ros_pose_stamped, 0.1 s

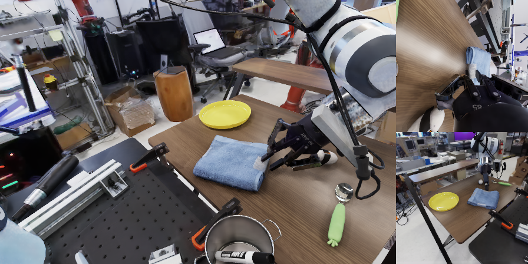R 527 -57 29, -55 50 -67, -29 63 72, 26. Camera 183 -330 411, 43 73 -54, 80 -58 -15
pose: {position: {x: 0.5271, y: -0.0570, z: 0.0292}, orientation: {x: 0.253, y: -0.877, z: -0.348, w: 0.213}}
gripper: {position: 0.0261}

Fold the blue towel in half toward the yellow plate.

pose: {position: {x: 0.5220, y: -0.0479, z: 0.0226}, orientation: {x: 0.252, y: -0.882, z: -0.343, w: 0.203}}
gripper: {position: 0.0257}
